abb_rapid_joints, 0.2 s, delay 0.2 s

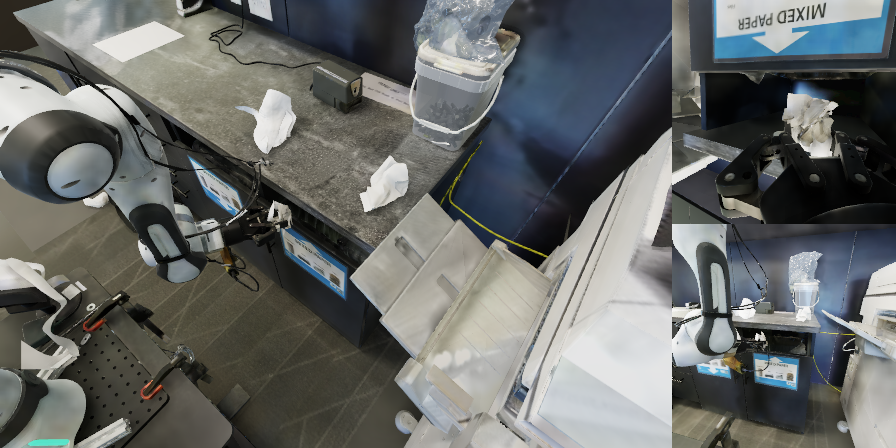R joints -1 51 16 -127 -147 96 165, 623 30 -100, 90 -39 -19, 39 92 -5, 43. Camera 290 -459 636, 46 39 -80, 65 -76 0
MoveAbsJ [-1.1,50.7,15.5,-126.9,-146.6,96.3,164.8], vmax, fine, tool0;
g_MoveTo 43.4;

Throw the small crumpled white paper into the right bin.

MoveAbsJ [-6.3,59.1,16.7,-106.2,-152.7,109.0,157.4], vmax, fine, tool0;
g_MoveTo 3.8;
